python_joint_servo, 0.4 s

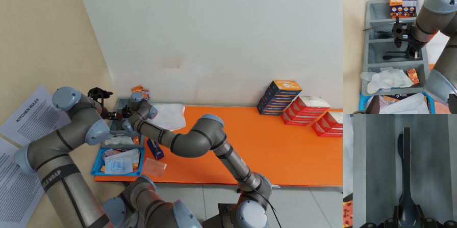R joints -35 -142 -53 -65 96 -36, 577 334 76, 0 19 -98, 100 2 0, 26. L joints -45 -54 -111 -86 70 42, 374 361 409, 46 -3 -89, -2 -100 2, 88. Camera -80 46 975, 66 1 -75, 2 -100 0
right.servo_j([-0.613, -2.486, -0.933, -1.138, 1.684, -0.630])
right.gripper.move(0.026)
left.servo_j([-0.793, -0.940, -1.939, -1.504, 1.226, 0.736])
left.gripper.move(0.088)

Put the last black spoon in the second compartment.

right.servo_j([-0.614, -2.504, -0.952, -1.101, 1.684, -0.630])
right.gripper.move(0.000)
